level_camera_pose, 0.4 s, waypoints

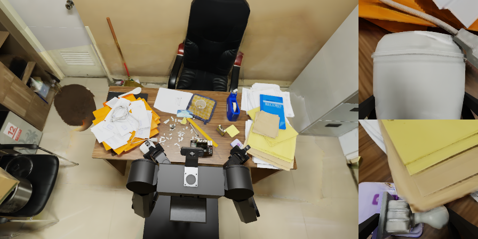R 454 1322 433, 54 64 55, 67 7 -74, 70. L -173 1326 434, -43 76 48, 74 0 67, 86. Camera 1349, 1 89 46, 100 -2 0
R613830358554564555567507426070 L457831359457576548574500567086

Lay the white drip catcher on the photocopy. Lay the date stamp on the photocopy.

R613830358554564555567507426063 L457831359457577548574500567079
